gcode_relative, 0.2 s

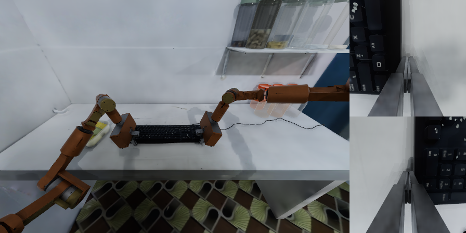R 816 -144 21, 6 26 -96, 100 -1 6, 0. L 811 214 15, 6 -26 -96, -100 1 -6, 0. Base. Camera 366 2 506, 82 -1 -58, -1 -100 0

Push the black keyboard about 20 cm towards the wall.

T1 G91 G1 X36.0 Y-0.7 Z0.2
T2 G91 G1 X36.2 Y-0.5 Z0.0
M100 (base) 0.1 -0.1 0.1
